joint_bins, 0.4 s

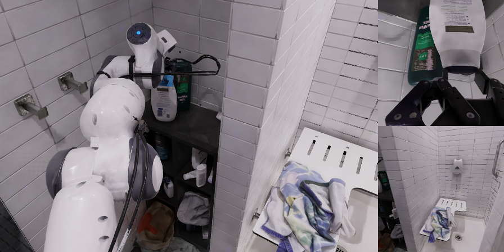R joints 2 48 -9 -53 3 147 4, 934 -55 356, 70 -9 -71, 13 99 0, 48. Camera -93 -169 915, 78 1 -63, 1 -100 0

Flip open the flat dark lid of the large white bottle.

138 108 120 59 126 225 132 106
